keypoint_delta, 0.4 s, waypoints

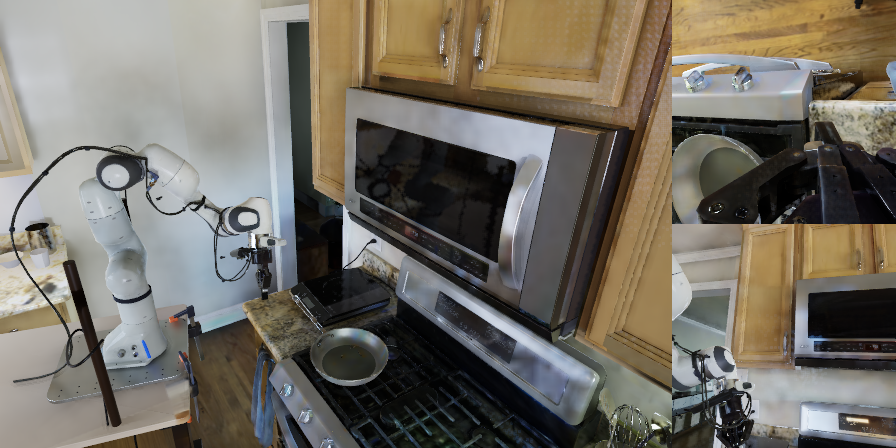R -250 850 1281, 8 89 -45, -42 44 80, 0. Camera 1078, 0 41 91, 100 0 0

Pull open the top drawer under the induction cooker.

R402673539593465503595473498
